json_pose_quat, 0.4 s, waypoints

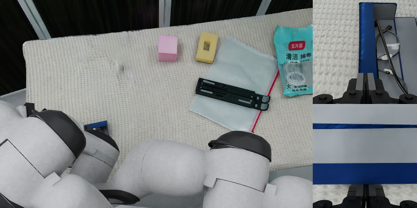R 296 368 25, -4 0 -100, 5 -100 -1, 1. L 425 430 53, 3 -77 -64, -100 -5 1, 1. Camera 44 170 1180, 35 -5 -93, -14 -99 0
{"right": {"position": [0.296, 0.368, 0.025], "rotation": [0.003, -1.000, -0.023, 0.018], "gripper": 0.001}, "left": {"position": [0.425, 0.430, 0.053], "rotation": [0.298, 0.658, -0.621, 0.305], "gripper": 0.001}}

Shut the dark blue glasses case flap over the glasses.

{"right": {"position": [0.309, 0.365, 0.043], "rotation": [0.001, -1.000, -0.024, 0.002], "gripper": 0.000}, "left": {"position": [0.425, 0.430, 0.040], "rotation": [0.291, 0.656, -0.625, 0.307], "gripper": 0.000}}
